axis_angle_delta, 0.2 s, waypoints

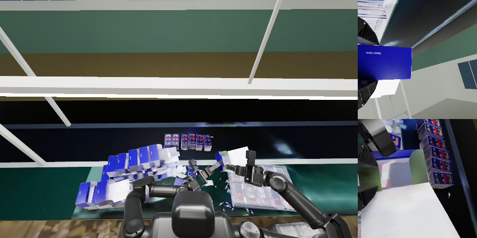R 395 -287 218, 60 31 -73, 6 -93 -35, 29. L 438 -231 192, 59 -81 -5, -21 -21 95, 55. Camera -99 49 1177, 70 0 -72, -1 -100 0

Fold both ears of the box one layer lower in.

right position: 1.6 0.2 -0.2; rotation: 0.91 -0.11 -0.41 0.3; gripper: 2.8
left position: -0.1 0.0 0.0; rotation: -0.31 -0.54 -0.78 0.2; gripper: 4.9
